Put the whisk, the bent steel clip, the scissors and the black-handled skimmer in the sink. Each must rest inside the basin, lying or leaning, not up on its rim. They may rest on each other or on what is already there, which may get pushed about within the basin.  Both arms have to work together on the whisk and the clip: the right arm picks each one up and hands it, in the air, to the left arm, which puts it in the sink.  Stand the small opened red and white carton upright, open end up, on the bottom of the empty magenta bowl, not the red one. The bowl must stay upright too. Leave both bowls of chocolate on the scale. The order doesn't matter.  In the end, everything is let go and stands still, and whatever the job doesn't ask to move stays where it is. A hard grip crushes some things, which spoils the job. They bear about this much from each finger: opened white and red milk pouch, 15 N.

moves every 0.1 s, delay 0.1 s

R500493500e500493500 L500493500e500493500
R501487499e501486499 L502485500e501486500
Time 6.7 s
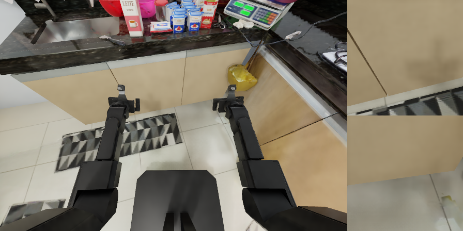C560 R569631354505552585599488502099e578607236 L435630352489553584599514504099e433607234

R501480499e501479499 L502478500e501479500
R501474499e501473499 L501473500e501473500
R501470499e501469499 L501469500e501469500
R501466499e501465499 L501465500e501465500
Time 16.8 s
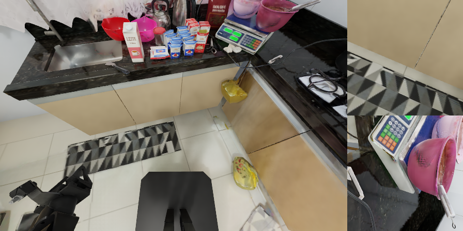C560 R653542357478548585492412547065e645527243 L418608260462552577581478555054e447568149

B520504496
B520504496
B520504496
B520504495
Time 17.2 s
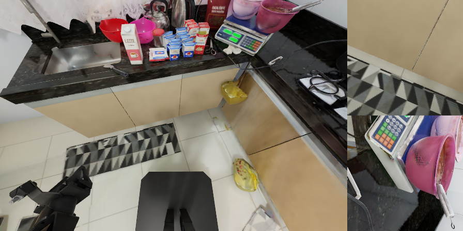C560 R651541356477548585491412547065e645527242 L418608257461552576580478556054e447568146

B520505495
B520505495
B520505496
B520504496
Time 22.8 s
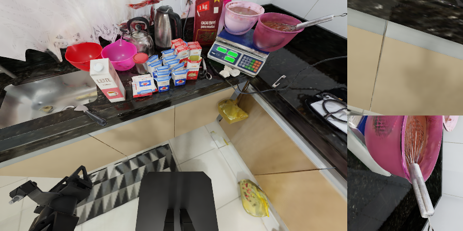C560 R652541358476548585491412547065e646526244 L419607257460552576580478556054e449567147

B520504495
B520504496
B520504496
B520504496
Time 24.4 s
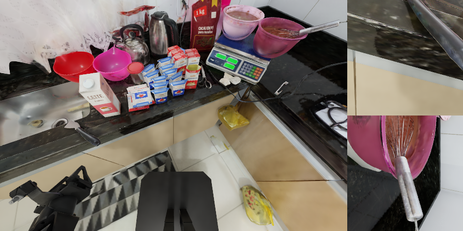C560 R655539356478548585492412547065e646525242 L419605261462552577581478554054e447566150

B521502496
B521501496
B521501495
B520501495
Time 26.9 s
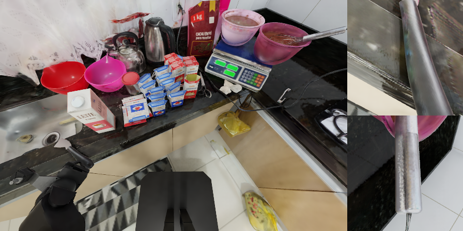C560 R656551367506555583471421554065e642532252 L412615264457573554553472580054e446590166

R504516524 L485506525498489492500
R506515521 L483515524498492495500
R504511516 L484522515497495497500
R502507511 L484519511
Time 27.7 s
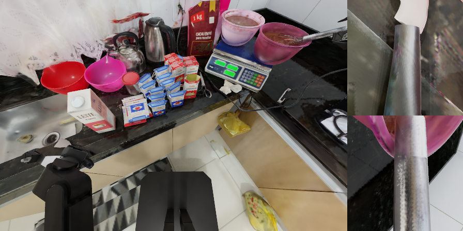C560 R655556374507555583472421555058e636532260 L403620273459578547540470586048e440599182

R499498503500500500460 L496501501499499500460
R499498502500500499470 L496499501500499501471
R499498502500500500479 L496499503500499501471
R499498501500500500479 L497500501500499500471
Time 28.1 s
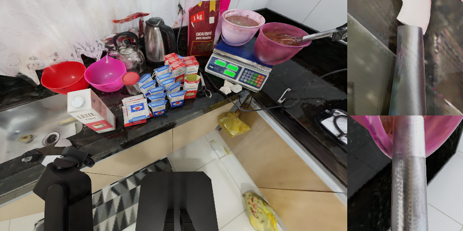C560 R655556375507555583472421555021e636532261 L403620273459578547540470586029e439599182

R499498501500500500479 L496499501
R499498501 L498499499
hold
hold
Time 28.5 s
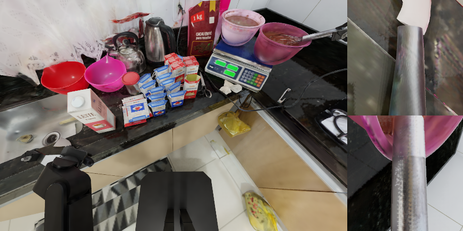C560 R654556375507555583472421555021e636532261 L402620273458578547540470586029e439599182

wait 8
R501492498 L498493499
R502485497 L496486498
R504468495 L482473502
R506454493 L470462508
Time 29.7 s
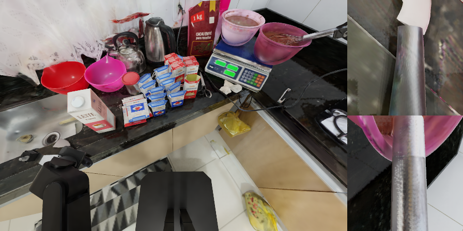C560 R654554375506557582473422556021e636530261 L401620272460580544539471587029e436599184

R508442490503500498490 L448464523503500504490
R510439488503501498490 L440476532503500502490
R499444482501498501490 L436494534
R486448478500494505490 L435501531498497499490
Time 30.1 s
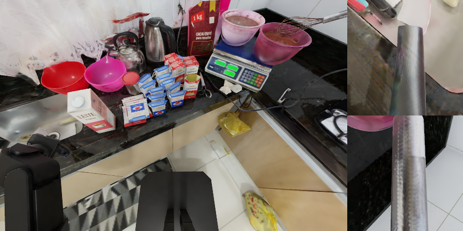C560 R655535372505557582473421556021e637523260 L382609282460578547540469586029e418597193

R465471471500488510490 L439512532496496498490
R449492466500484514490 L442519535495496498490
R441508462497482514490 L450535535493495497490
R441517462495482514490 L458546535491494496490
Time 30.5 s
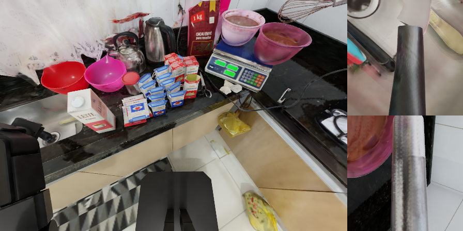C560 R636527359476557579480418554021e640521252 L355613297457580541535473590029e404594212

R439511463498482514490 L471558536489495494490
R441511462498482514490 L476563535489495494490
R442513461496483514490 L480564530489495495490
R442513462495483514490 L482565526489495495490
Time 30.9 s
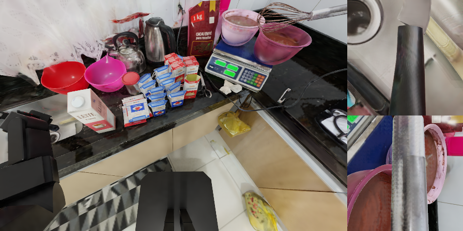C560 R614531348447551568487416553021e642526244 L344631310457585531529480594029e401592230

R440512464495484513490 L491560515492497495490
R439512466494486513490 L498555504494498495490
R436511469493486513490 L502548495496499497490
R432512472492486514490 L505545492497499497490
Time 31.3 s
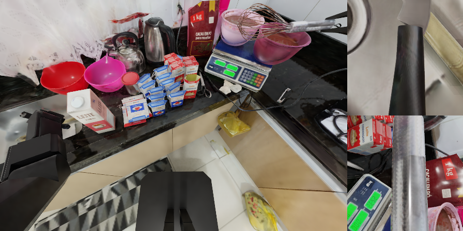C560 R588536333423541550495419559021e642532241 L338653317459588523525487596029e400588247

R428512475491487514490 L506529497
R428513475489489513490 L506520498499499497490
R429510478488490511490 L505510500
R428512479486491510490 L504503501
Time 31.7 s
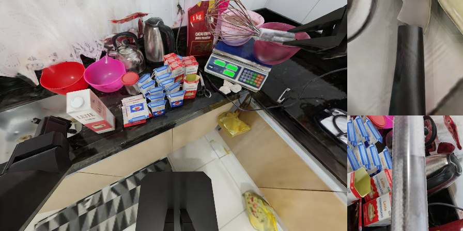C560 R563541327411531533502428570021e641544250 L342663318460589521525489596029e403589252

R427513482484492509490 L502500501500500499530
R427506483485492509490 L502500501500500499530
R426504486485494508490 L502500501501500500527
R425505486483494507490 L501499501501500500508
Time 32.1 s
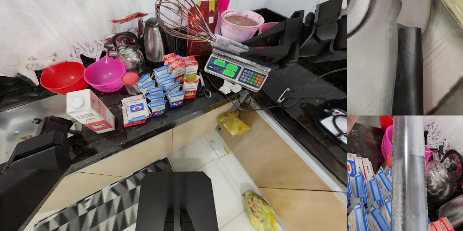C560 R539545324406527523505445583021e634551261 L342663318460589521525489596053e403588253

R425503486481494506490
R426501489480496505490 L501501499
R426501490480497505490
R426501489480496505490
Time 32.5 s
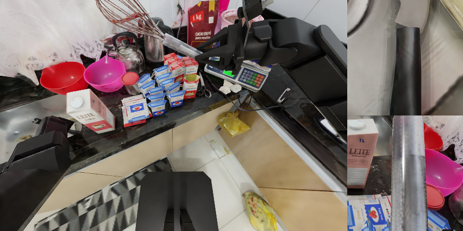C560 R507548322404525514507475597021e616559280 L342663318460589522525488596057e403588253

R426500489480496505490
R428500494479498504490
R429501497478499504490
R429502498478499504490
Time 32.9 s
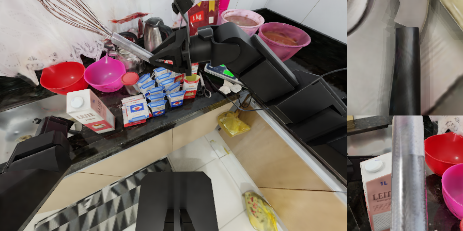C560 R479548320403523505506505600021e593567293 L342663318460589522525488596057e403588253

R429502498478498504490
R430503498478499504490
R432504500478500503490
R434505499478499504490
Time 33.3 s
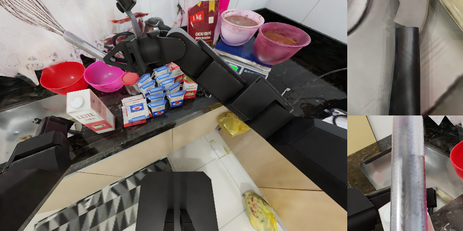C560 R454548319402519499505530595021e570571299 L342663318460589522525488596057e403588253

R452507499483499503490
R469507500488500501490
R489507502494501500490e493497501
R496505502496501500490e501497501
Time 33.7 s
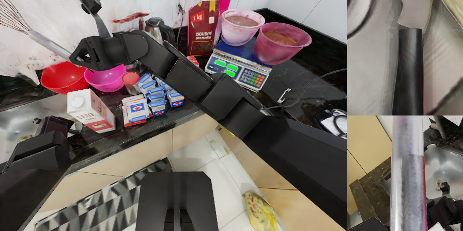C560 R434547318401516495503548587021e550570298 L339661317460589522525488596057e400586251

R501505498
R503500500
R503499501
R503499501
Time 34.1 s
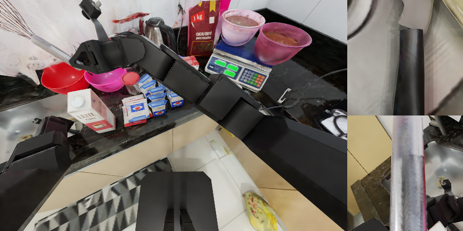C560 R433548317402517494503549587021e550570298 L340661317460589522525488596057e400586251

R503499502
R503499502
R502499501
hold
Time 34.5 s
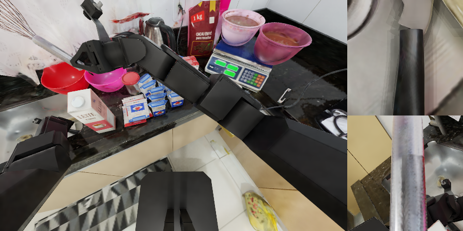C560 R434549317402517495504550587021e550570298 L340661317460589522525488596057e400586251

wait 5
L500490500
L500482500
L498460502
L499445500500502503500
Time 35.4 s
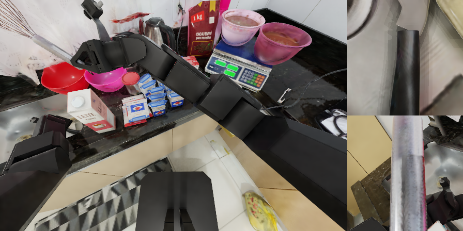C560 R434548317402517495504550587021e550570298 L340656316463591520522487597057e400588248

L505433505506507506500
L515429510511512508500
L523433505514515509500
L530441503517517509500
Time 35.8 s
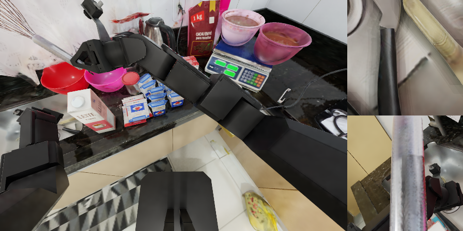C560 R434548317402517495504550587021e550570298 L346633317461586534534479592057e401591235

L536445495520516506500
L542449487520515503500
L544450479520514502500
L542447475520513502500
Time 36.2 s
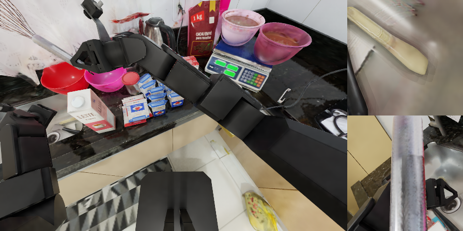C560 R434548317402517495504550587021e550570298 L360614314468571563553458574057e406595216

L541446473520513501500
L541446473520513501500
L541447476519513499500e529506468
L541447479518513497500e528506477
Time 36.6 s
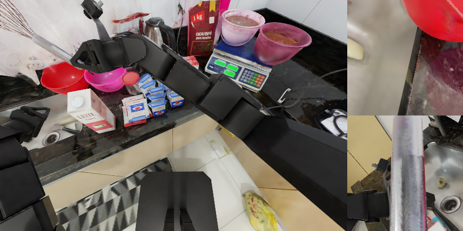C560 R434548317402517495504550587021e550570298 L376594305485550585565440547057e414598201

L541445486517512495500
L541445488515513495500
L542444495515514493506
L541445499514513491506
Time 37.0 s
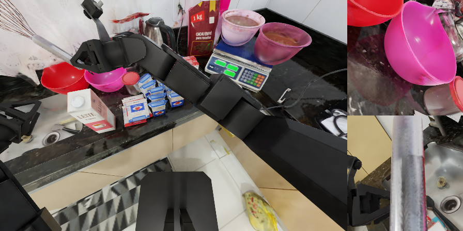C560 R434548317402517495504550587021e550570298 L393573301508531595564425519059e420600200

L541442506514514489507
L542438510515514489505
L539442510513513490505
L539445509512514491500
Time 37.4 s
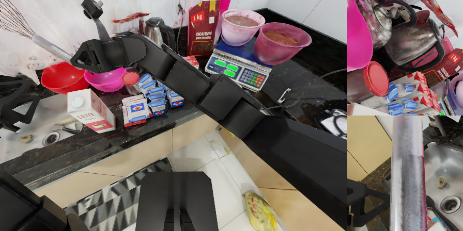C560 R434548317402517495504550587021e550570298 L408553304529511595548412495066e420602209

L529458507509511495500
L521470506507507498500e487495518
L512486502503504499500e490495503
L507495500
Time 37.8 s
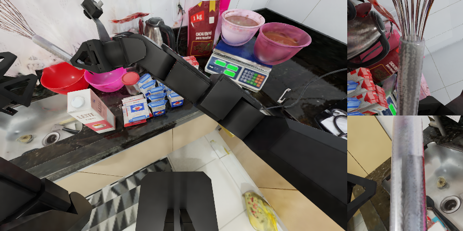C560 R434548317402517495504550587021e550570298 L416541306540499592540410482067e418602219

L503498500
L503498500
L503498500
L503498500
L503499501
L502499501
hold
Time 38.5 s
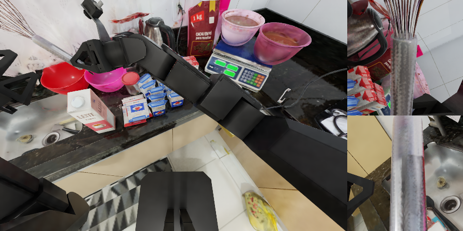C560 R434548317402517495504550587021e550570298 L417541306540499591541411481067e417602219

hold
hold
L503499507
L504499513
L509499530
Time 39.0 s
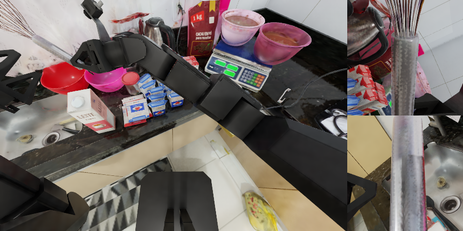C560 R434548317402517495504550587021e550570298 L418542308541500591541411482067e416601222

L510498543
L514500545
L511501539
L508502527
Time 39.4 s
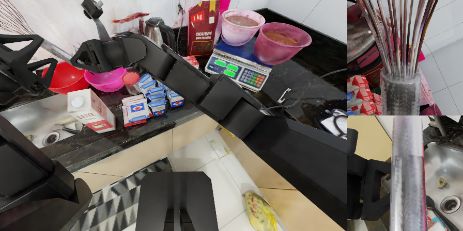C560 R434548317402517495504550587021e550570298 L423541322541500591542411481067e415601231

L504502518
L500502510499499498460
L499501506500499498460
L498500504500500499460
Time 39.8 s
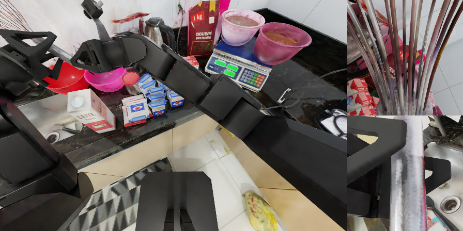C560 R434548317402517495504550587021e550570298 L425541326541500591542411481034e415600234

L498500504499500499466
L498500504500500498478
L499499504500500498479
L498500503500499499479
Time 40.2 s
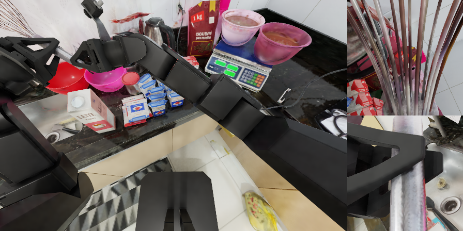C560 R434548317401516495504550587021e550570298 L425541326541500591542411481022e415600235

L499499502
L499499502
hold
L499499501
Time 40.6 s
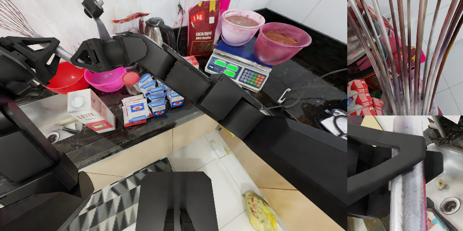C560 R434548318401516495504550587021e550570298 L425541327541500591542411481022e415600235

hold
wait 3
R499499499501500500535
R499499499500500500535
R500500500500500500530
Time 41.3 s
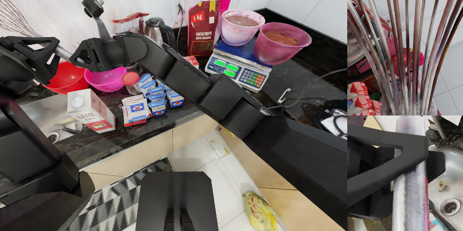C560 R434548318401515495503550587036e550570298 L424542327540500592542411482021e415600235

R500500501500500500510 L502497498
L502497498
L502497498
L501498499
L501498499
L501498499
R509497501 L501498499
R519496501 L501498499
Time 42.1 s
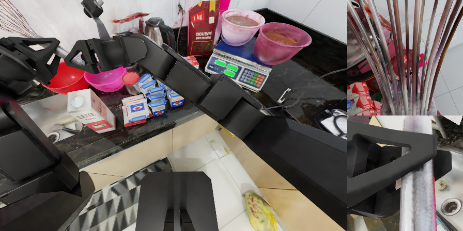C560 R434548317401516494503549587055e553570298 L424542327540500592541411482021e415600235

R543492503 L492499498497499499490
R562488506500502500500 L483500498495497498490
R573495510500509499500 L461499497491492497490
R573504508499513497500 L442499497487489496490
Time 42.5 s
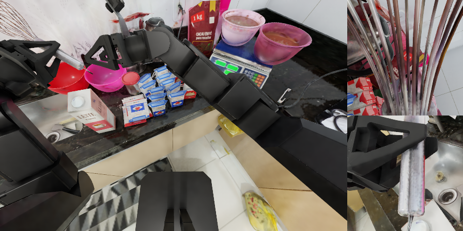C560 R450546319402518497506550587055e564570297 L421544327538505592538408489021e413599235

R570514503498516494500 L430500497484486497490
R568516505498520493500 L426504498482486496490
R568517504499520492500 L427513497481486497490
R567518503499520492500 L426519496480486497490
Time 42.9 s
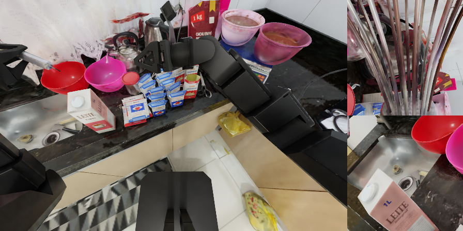C560 R477553325406528521533552579055e586574287 L397546325524524594532407516021e398590233

R568518505498521492500e542507462 L434533494478488498490
R568518505498521492500e538506462 L436544492476489500490
R566518505498521492500 L447559491475492501490
R568519506498521491500 L453564491475493502490
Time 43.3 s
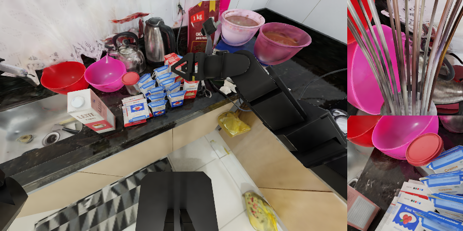C560 R504563329421541546562548562055e603576274 L374556323512548587527414543021e386579228

R568519507498521491500 L462569489475495502490
R569521507498522491500 L464569488475495503490
R568520507497522490500 L468570486475495504490
R568520506497521490500e521494470 L470571485475495504490
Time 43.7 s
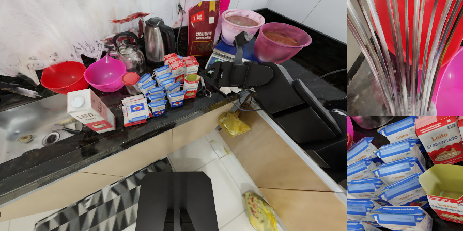C560 R531572333445552565583541537055e615573262 L362580321505572570527432568021e381573223

R567518507498521491500e518495471 L475572483474495503490
R569522506497522492500 L478573482474494503490
R571523508497522490495 L482571483475493504490
R575523510497523489495 L485566486477493504490
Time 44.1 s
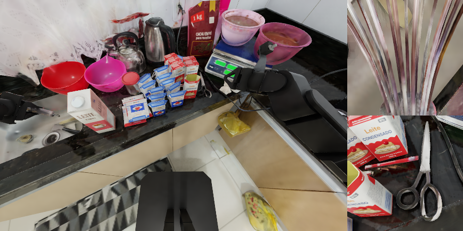C560 R560581337477560577596528506054e623570252 L354611315497592539525463590021e379570228

R574525509496523489495 L491567486477494502490
R575525508496523489500 L494571484477493502490
R575524508496523490500e504499489 L497572484480494501490
R576524508496524490500e501502492 L498568484482494500490
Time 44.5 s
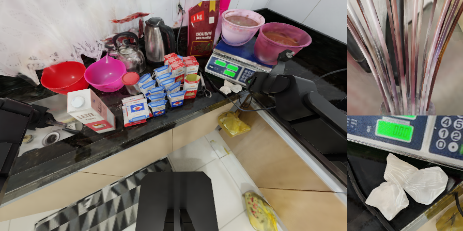C560 R587589341509563577596514477049e627567248 L351635312491599513521489597021e382571239

R572526507496524491500 L496556485488495501490
R568525506496522491500 L497547489493496500490
R549518505497516493500 L498540489495497499490
R533512504498511496500 L498536491496497499490
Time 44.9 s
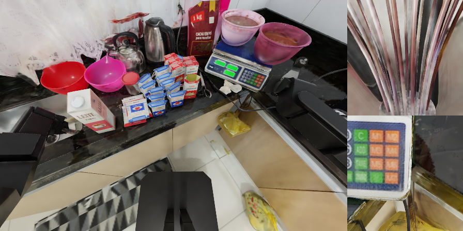C560 R610597342536564568588502452049e627568247 L350652310489599505519498598021e387575248

R514504505500505499500 L498525491497497499490
R504500504 L500518490497497499490
R500497503 L499510492
R499497503 L500504495
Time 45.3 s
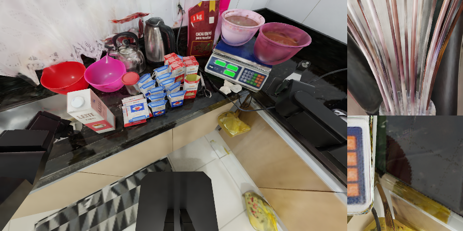C560 R616600342542564564584499446049e627568247 L350661309489599502517500598021e390576253

R499497503 L500501498499499500530
R499497503 L500501498499499500530
R500497503 L500501497499499500527
R501497502 L500503495499499500508
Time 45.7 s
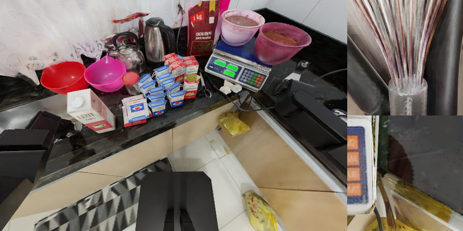C560 R615600343541564565584499446049e626568248 L350660310489599503517499598049e390576253

R501498501 L501503495
R500498501 L501503495
L502502496
R501498500 L501501497
